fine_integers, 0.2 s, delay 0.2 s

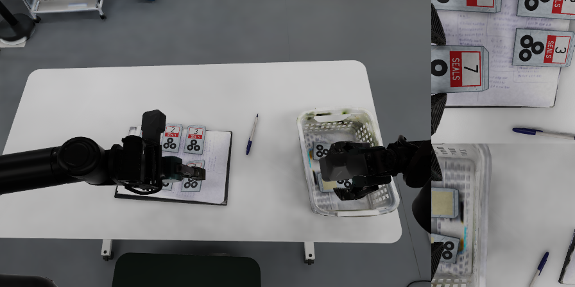R 381 -444 123, 21 24 -95, 96 11 24, 72. L 381 -86 72, 15 -33 -93, -3 -94 33, 58. Camera 133 -214 858, 41 8 -91, 3 -100 -7
38055,-44430,12293,-20290,-23442,-5062,7156,38064,-8606,7175,27958,1,2244,5766

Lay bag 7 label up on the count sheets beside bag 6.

39070,-46855,9119,-21186,-23109,-1579,7242,38839,-7567,5740,29831,-873,4196,4228
